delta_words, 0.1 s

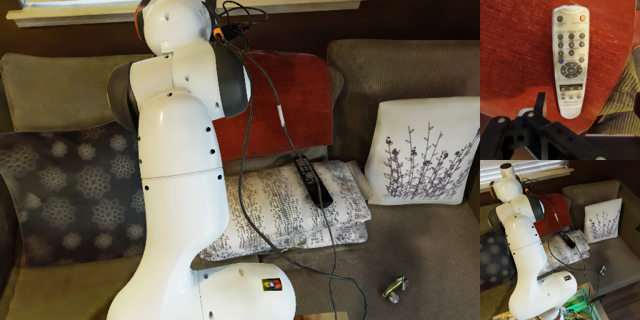R -101 768 1010, 7 98 20, -84 16 -52, 87. Camera 1260, 0 77 64, 100 0 0

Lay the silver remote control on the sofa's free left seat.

R left 2 down 17 away 11 ccw 1 tipright 1
